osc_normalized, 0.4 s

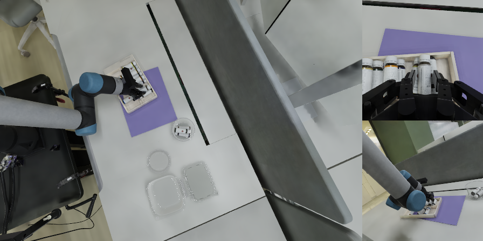R 605 32 53, 51 3 -86, 5 -100 0, 32. Camera 677 -336 887, 6 16 -99, 92 -39 0

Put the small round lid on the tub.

[-0.030, -0.010, 0.114, 0.000, 0.005, -0.002, 0.24]
